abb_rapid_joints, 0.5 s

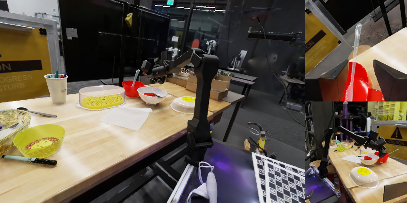R joints -41 103 74 6 -23 25, 447 -294 138, 89 -26 -36, -43 -74 -52, 37. Camera -37 519 337, 42 -83 -37, -86 -49 13
MoveAbsJ [-40.6,102.9,73.9,5.8,-22.7,24.7], vmax, fine, tool0;
g_MoveTo 37.4;

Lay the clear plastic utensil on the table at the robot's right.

MoveAbsJ [-38.5,119.2,83.7,24.5,-23.2,41.9], vmax, fine, tool0;
g_MoveTo 37.9;
